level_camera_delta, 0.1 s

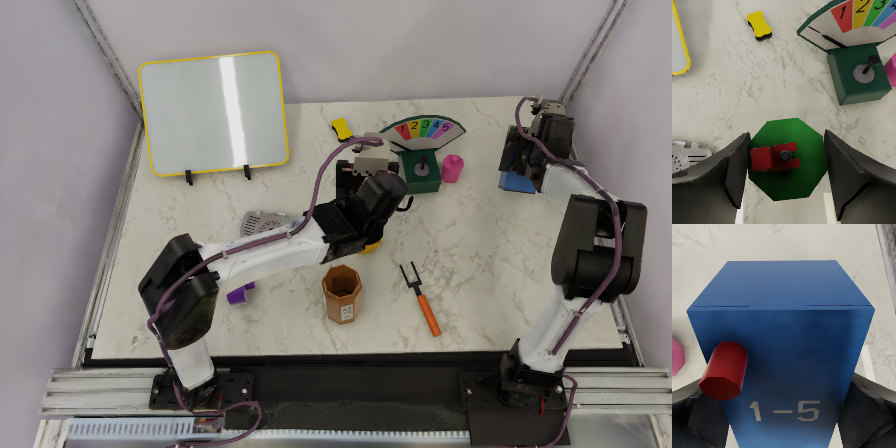R 405 868 657, 14 62 77, 98 0 -18, 70. L 36 754 525, 5 35 94, 100 1 -5, 59. Camera 963, -3 87 50, 100 3 0

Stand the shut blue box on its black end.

R495465530532499495459 L501496501501499499459
